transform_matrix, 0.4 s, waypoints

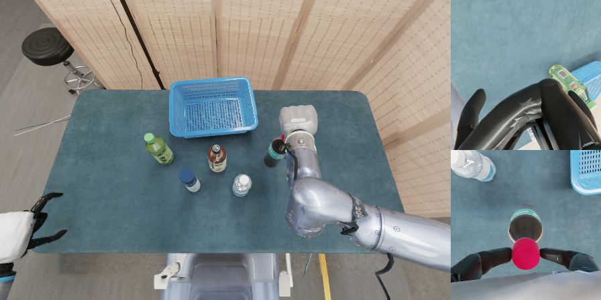R 520 -186 248, -1 0 -100, 100 1 -1, 31, tips -10 99 111, -25 128 133, -27 83 82, -42 84 70, -57 82 62. L 280 445 195, 43 -42 -80, 89 4 46, 95, tips 21 74 135, 32 156 133, 32 80 80, 45 82 66, 61 82 59. Camera 264 -8 740, 38 1 -92, 4 -100 1
right matrix: -0.008 1.000 -0.005 0.520 1.000 0.008 0.001 -0.186 0.001 -0.005 -1.000 0.248; gripper: 0.031; thumb: -0.010 0.099 0.111; index: -0.025 0.128 0.133; middle: -0.027 0.083 0.082; ring: -0.042 0.084 0.070; little: -0.057 0.082 0.062
left matrix: 0.158 0.888 0.432 0.280 0.907 0.042 -0.419 0.445 -0.390 0.458 -0.798 0.195; gripper: 0.095; thumb: 0.021 0.074 0.135; index: 0.032 0.156 0.133; middle: 0.032 0.080 0.080; ring: 0.045 0.082 0.066; little: 0.061 0.082 0.059

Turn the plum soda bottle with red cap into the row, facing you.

right matrix: -0.363 0.932 -0.001 0.498 0.932 0.363 -0.003 -0.186 -0.003 -0.002 -1.000 0.253; gripper: 0.000
